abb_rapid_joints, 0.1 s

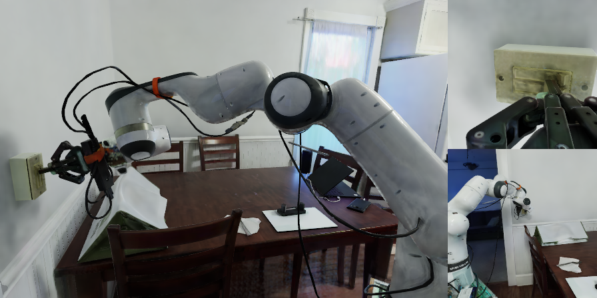R joints 2 43 20 -73 94 156 -26, 865 299 378, 66 70 -26, 18 19 97, 0. Camera 90 568 598, 55 -81 -22, -82 -57 2
MoveAbsJ [2.3,43.1,19.9,-72.5,93.6,155.8,-25.5], vmax, fine, tool0;
g_MoveTo 0.0;

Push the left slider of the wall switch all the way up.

MoveAbsJ [2.1,42.2,20.0,-73.5,94.0,155.4,-25.7], vmax, fine, tool0;
